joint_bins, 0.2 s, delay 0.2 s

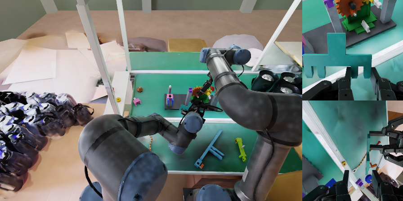R joints -94 -117 -72 -113 120 105, 543 -273 239, -42 53 -73, -73 29 62, 36. L joints -130 -107 -120 -1 104 -8, 442 -231 165, 65 -24 -72, -44 -90 -9, 32. Camera -85 -1 914, 65 2 -76, 3 -100 -1

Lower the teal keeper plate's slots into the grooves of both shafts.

128 128 129 128 127 129 105 128 128 128 128 128 128 0
